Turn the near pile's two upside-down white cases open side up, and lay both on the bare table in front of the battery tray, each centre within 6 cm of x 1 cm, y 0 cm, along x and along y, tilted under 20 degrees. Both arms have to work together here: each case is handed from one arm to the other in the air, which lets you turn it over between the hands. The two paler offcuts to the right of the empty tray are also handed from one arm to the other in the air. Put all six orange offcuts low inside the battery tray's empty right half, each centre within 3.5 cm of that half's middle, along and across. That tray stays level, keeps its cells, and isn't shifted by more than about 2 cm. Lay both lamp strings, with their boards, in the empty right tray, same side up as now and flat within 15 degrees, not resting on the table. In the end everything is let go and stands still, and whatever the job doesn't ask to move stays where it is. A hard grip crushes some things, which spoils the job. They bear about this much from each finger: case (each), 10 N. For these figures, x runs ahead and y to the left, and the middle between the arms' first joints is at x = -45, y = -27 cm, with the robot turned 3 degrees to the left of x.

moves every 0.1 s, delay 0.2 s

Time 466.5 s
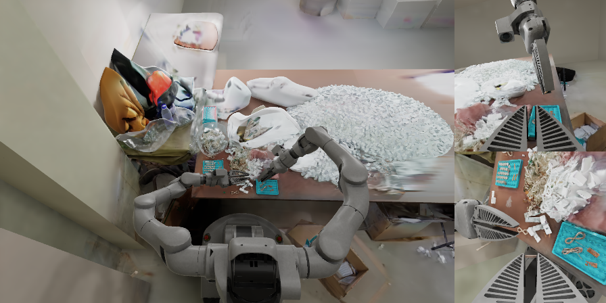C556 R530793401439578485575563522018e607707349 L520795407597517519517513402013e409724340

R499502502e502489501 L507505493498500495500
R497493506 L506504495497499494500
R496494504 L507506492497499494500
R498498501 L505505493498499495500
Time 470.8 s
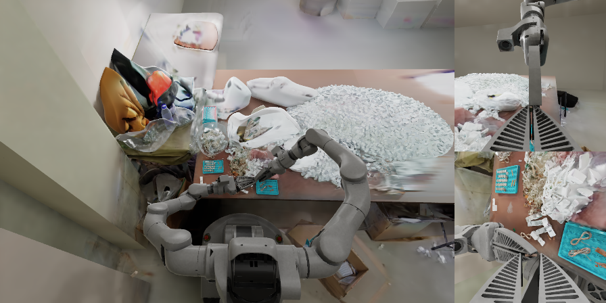C556 R530793401437577486575564516028e608702349 L528797402598501521521501402003e415735339

R511485505502498499500 L471503500502502514500
R501492504503495497500e494482505 L464499506504503518500
R492499503505492495500e488481509 L463496510504503519500
R487502506507490494495 L465496513504503519500
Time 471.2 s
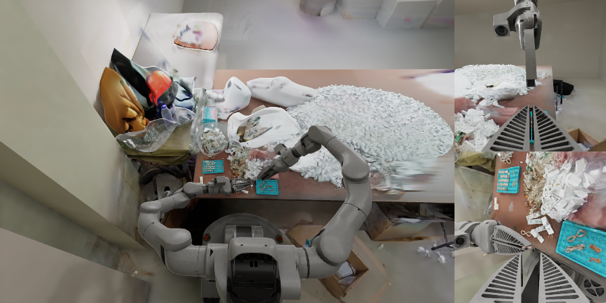C556 R533790400439578484575563519028e607699350 L519800400597517517516506402003e409727338

R486505503506490494495 L466496515505503518500e477464491
R487508501506490494495 L466496517505503518500e482468491
R487508502506490494500 L467500515503502519500
R487507502506490495500e483486508 L469499518504503519500
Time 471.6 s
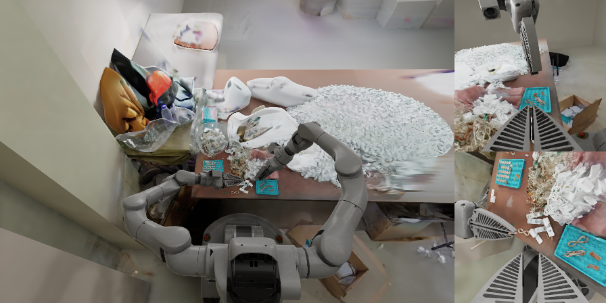C556 R528793401450585482577553535022e601694354 L504801405589544514507516402003e400711336

R486508502506490495500e482485508 L470498520504503518500
R486506504507490494500 L472499522504503518500
R487507503506490494500 L473500522504503519500
R490510501506490494500 L476501523504504519500
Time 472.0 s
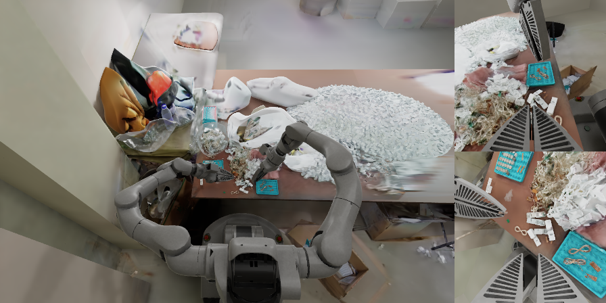C556 R523795401457589483575546547021e595691356 L493802411576563513499521402003e398702336

R488510501506490494500 L478502523504504518500
R488509502506490494500 L479503525504503518500e512491513
R487509502506490495500 L479505526503503518500e514493515
R486509502506490495500e478492505 L482508526503503518500
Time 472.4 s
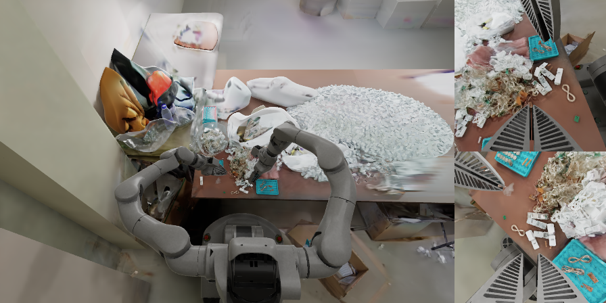C556 R520800401468593484572535560021e588690359 L483804420557581513487525404003e401695341

R486509502505490494500e476492505 L483509527504504518500
R485507501505489494500 L487509528504504518500
R487509502506489495500 L489510528503503519500
R489510502506490495500 L493513528503504519500
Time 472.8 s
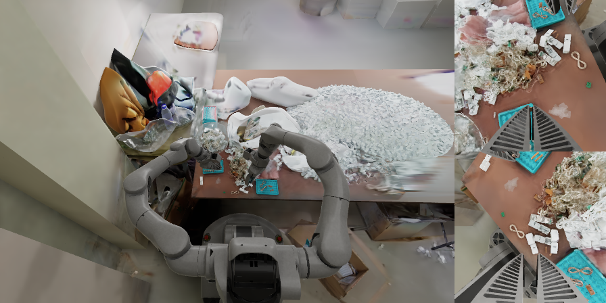C556 R515804401479597487564524573021e579688361 L473809432531594516474524407003e412693350

R489510501506490494500 L495514528504504518500
R488511500505490494500 L499515524504504517500
R487512500505490495500 L501516520503503516500
R488512500505490495500 L503512512501502509500
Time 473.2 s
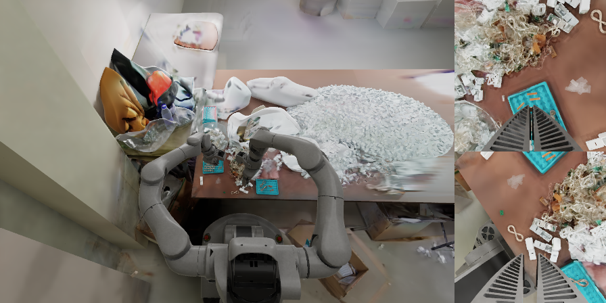C556 R512807401488599491556514581021e571688361 L470815441510598520465522409003e424693357

R488512500505490494500 L504510505
R488512499505490494500 L501512500
R490513500506490494500 L501513498
R495509500503494496500 L502509498
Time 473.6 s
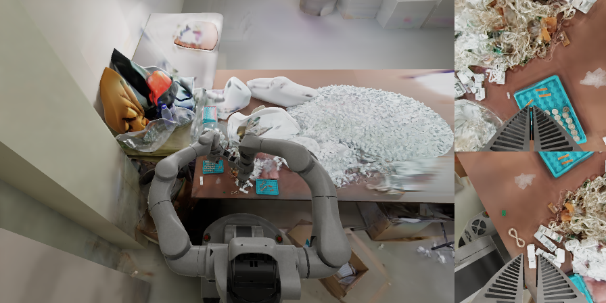C556 R507812401496600497546504589021e564690361 L470819445502598521462520410003e434694360

R497505499 L502505498
R500502501 L501502499500500499511
R502502500 L501502499500500499511
R502501500 L501502498500500500509
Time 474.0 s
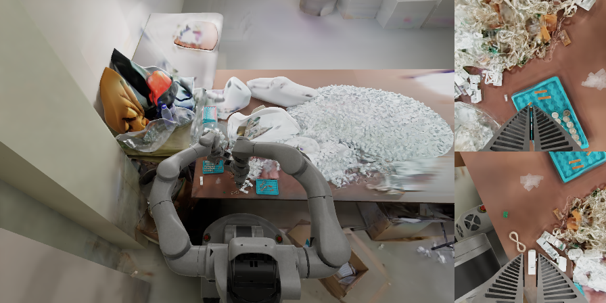C556 R506813401499600500541501591021e559691361 L470820445502598521462520410008e434696360

R502501500 L503501498
R502501500
hold
hold
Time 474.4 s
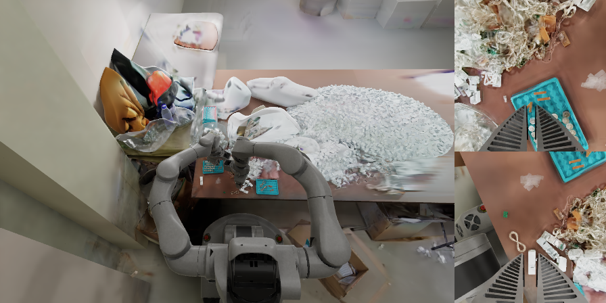C556 R506814401500600500541501591021e559691361 L471821445503598521462520410013e434696360

L499493500
L499488500
L499485502
L500489502
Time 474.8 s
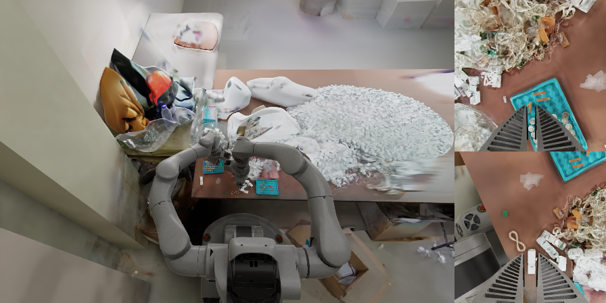C556 R506814401500600500541500591021e559691361 L471819444502598521461520410013e434695360

L500490501
L501490501
Re499495500 L501490501
Re499495500 L501491501
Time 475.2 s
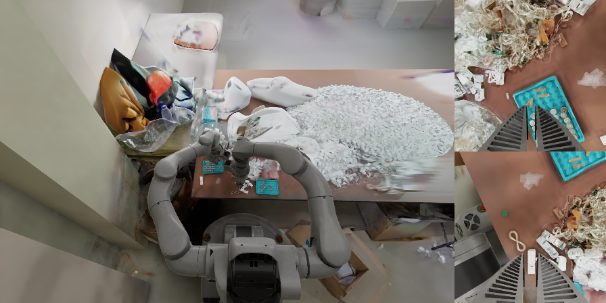C556 R507814401500600500541500591021e559690361 L471816445502598521461520410013e433693360

R494498500 L501491501
R495498500 L501491501
R496499500 L501491501
R497499500 L501494500
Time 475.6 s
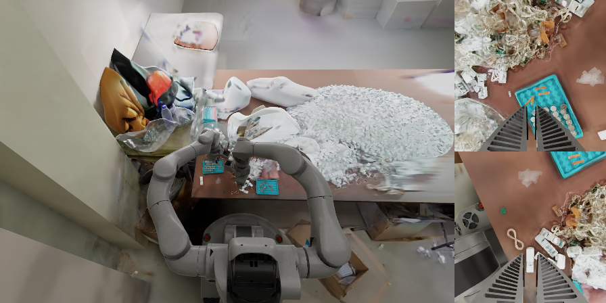C556 R507814401500600500541500591021e559690361 L470814445502598521461520410013e432692360

L502496500
L502497500
L502497500
L502497500
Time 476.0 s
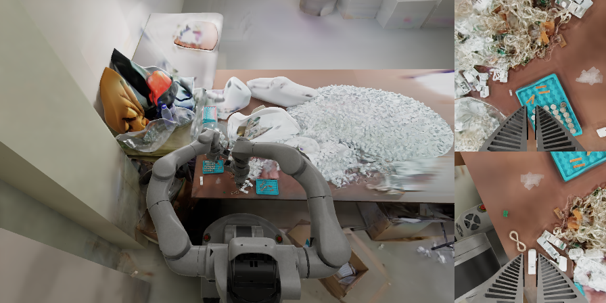C556 R506814401500600500541501591021e559690361 L470813445502598521461520410013e432691360

L502497500
L501498500
hold
hold
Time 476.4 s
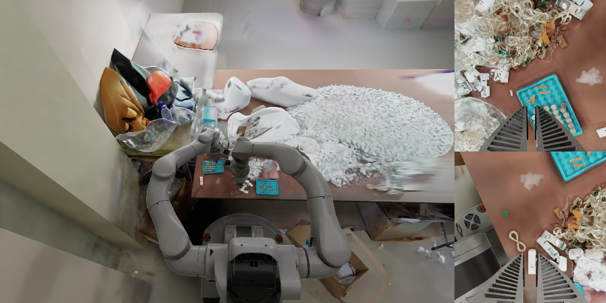C556 R506814401500600500541500591021e559690361 L471812445502598521462520410013e432691360

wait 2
R500502501
R499504501
R499506500
R499506498
R500506499
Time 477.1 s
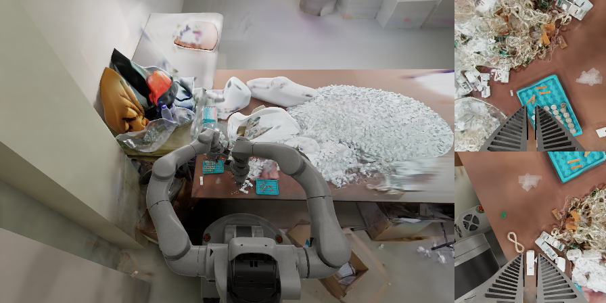C556 R506814402500600500541500591021e558690361 L471812445502598521462520410013e432691360

R500507499
R499508499
R500506500
R500506500
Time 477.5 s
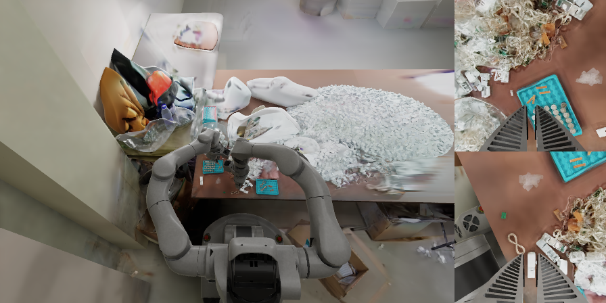C556 R505816402500600500541500591021e557692361 L471812445502598521462520410013e432691360

R500506500
R499507499
R500508499
R501508499
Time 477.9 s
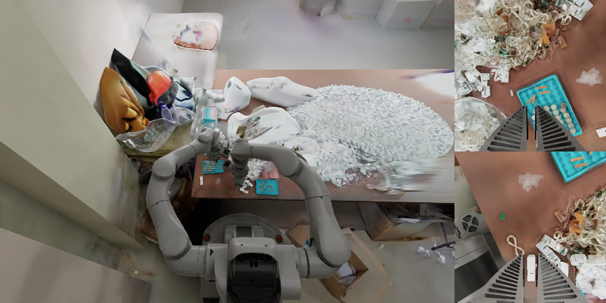C556 R505818402500600500541500591021e557693361 L471812445502598521462520410013e432691360

R501506499
R501506499
R501507499
R501507499
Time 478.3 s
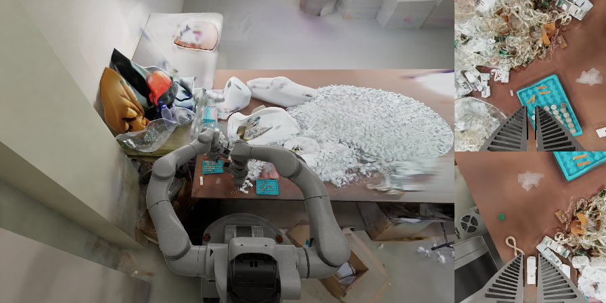C556 R505820402500600500541500591021e556695361 L471812445502598521462520410013e432691360

R501507499
R501507499
R501506499
R501504499e504506500
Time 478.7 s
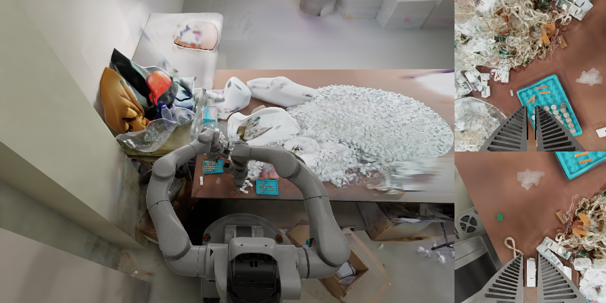C556 R505822402500600500541500591021e556696361 L471812445502598521462520410013e432691360

R501503499e504505500
R501502497
R502501498
R502501498
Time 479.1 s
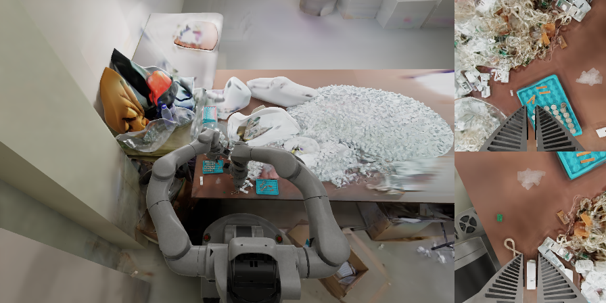C556 R504822403500600500541500591021e556698361 L471812445502598521462520410013e432691360

R501501498
hold
hold
hold
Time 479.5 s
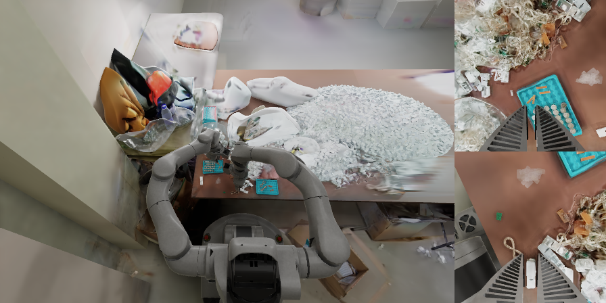C556 R505823402500600500541500591021e557698361 L471812445502598521462520410013e432691360

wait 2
R500501500
R500501500501500500492
R500500500501500500492
R498500499
R498499500
hold
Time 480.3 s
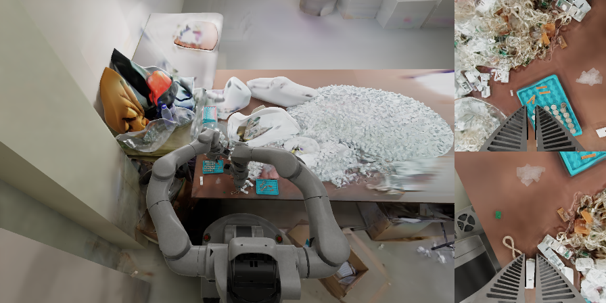C556 R505823402500600500541500591015e557698361 L471812445502598521462520410013e432691360

hold
hold
hold
hold
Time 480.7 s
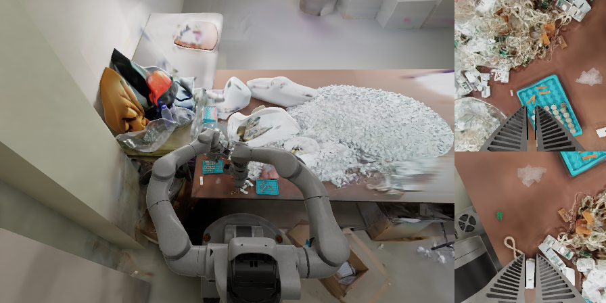C556 R505823402500600500541500591015e557697361 L471812445502598521462520410013e431691359

hold
R500490500 L505488496497500492500
R500481500500500502500 L509477492495499485500
R501476501502498509500 L506472491494498483500
R502477502504496516500 L506474489494498483500
R503476503504496520500 L508476487495498482512
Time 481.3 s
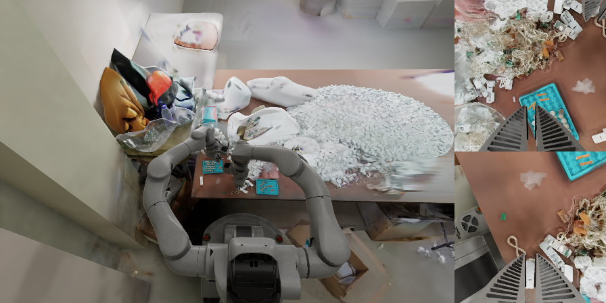C556 R504817401492600502538502592015e568692360 L476803441522597514467521408013e424689357

R503476504505497520500 L509480484494498482512
R505477503504497520500e570500482 L511484481493498483507
R507477502504496520500e566507476 L513485481494498483500
R504477500504497520500 L514488479494498482500
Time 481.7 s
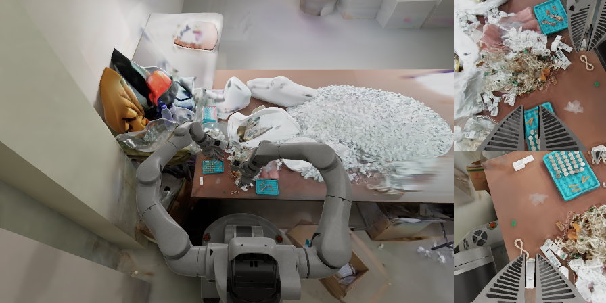C556 R505807402464593507531505595015e593687356 L481793435546589507475520405024e416690352

R505480499504497519500 L515490477494498482500
R506479500504496520500 L516493475493498483500e487510491
R507479500504496520500 L517494475493498483500e489511492
R508482498503497519500 L518495476494498482500
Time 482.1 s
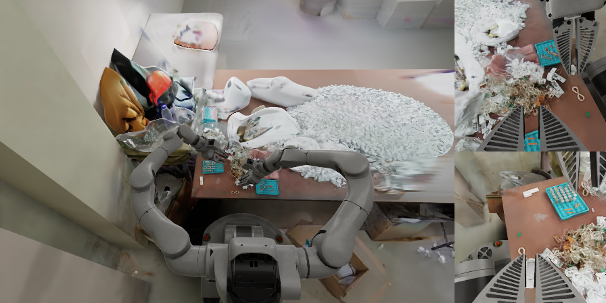C556 R505799402442581509524506597015e611691346 L488787427565576502482517403024e411694349

R508483497503497519500 L518497475494498482500
R510484498504496519500e523532470 L518500474494499483500
R512485498504496519500e517534474 L519501474494499483500
R513487497503497519500 L520502474494498482500
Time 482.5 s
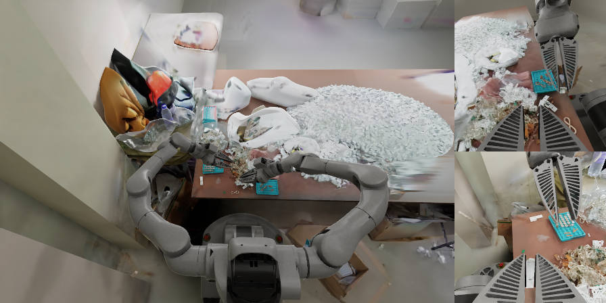C556 R507788402419558509515506599015e623701334 L497783417584555498489512401024e407702345

R514489496503496519500 L519504474494498482500
R514490497503496517500 L518505475494498484500
R512494496502497514500 L515506478494499487500
R509497496502498511500 L513505482496499489500
